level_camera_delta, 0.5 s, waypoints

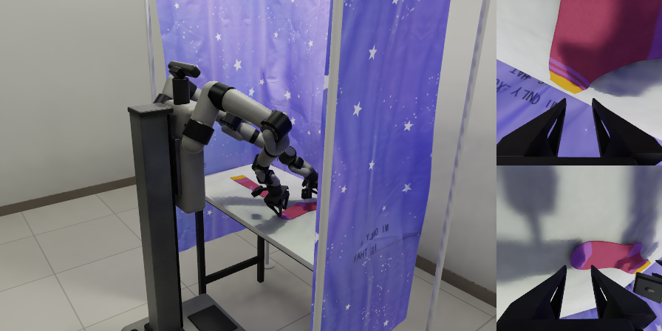R 136 786 1614, 29 95 15, 49 -28 82, 41. L 334 781 1789, 57 80 19, -72 38 58, 42. Camera 823, 0 34 94, 100 0 0

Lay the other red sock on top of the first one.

R499505496500503500501 L501506494502501499501
